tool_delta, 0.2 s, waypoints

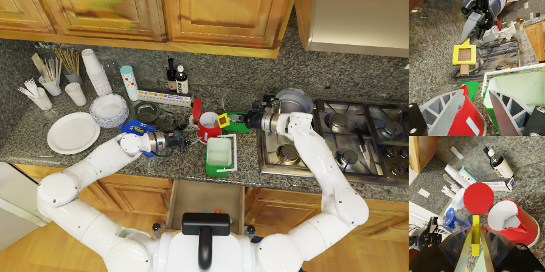R 123 854 668, -80 39 46, 59 67 45, 9. L -14 906 613, 91 20 36, 26 38 -89, 34. Camera 1113, 1 83 55, 100 -1 0

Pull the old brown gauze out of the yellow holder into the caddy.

R495506493509501500491 L508493516503502502499
